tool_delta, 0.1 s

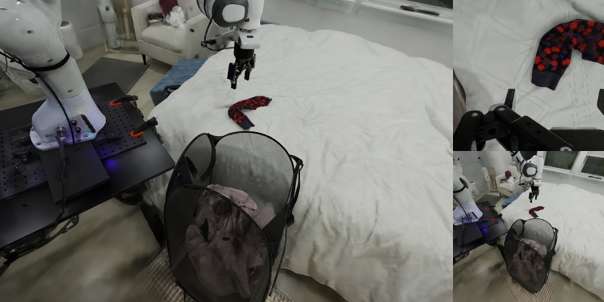R 94 462 796, 2 100 -2, 60 0 80, 88. Camera 722, 6 73 68, 100 -8 0

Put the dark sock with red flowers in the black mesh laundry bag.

R479511534500501511500
